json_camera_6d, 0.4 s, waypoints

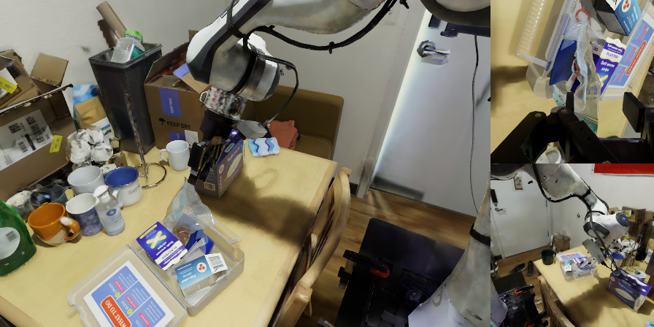R -115 37 739, -37 91 21, -28 11 -96, 54. Camera 673, 0 -80 -60
{"arm": {"position": [-0.115, 0.037, 0.739], "rotation": [0.889, 0.406, -0.212, -0.277, 0.107, -0.955], "gripper": 0.054}}

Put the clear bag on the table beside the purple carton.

{"arm": {"position": [-0.144, 0.103, 0.758], "rotation": [0.892, 0.400, -0.212, -0.276, 0.111, -0.955], "gripper": 0.054}}
